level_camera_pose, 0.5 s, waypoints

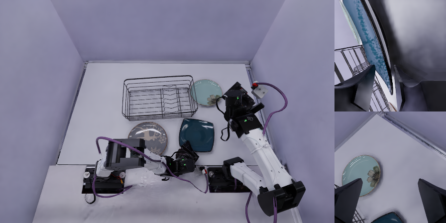R 330 707 461, 57 35 75, 71 25 -66, 89. L 102 940 324, 54 49 68, -33 87 -37, 29. Camera 962, 0 87 49, 100 0 0
R582677365557535575571525434089 L526735331554549568467587463029

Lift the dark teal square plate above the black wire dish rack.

L527735332555550567467587462028
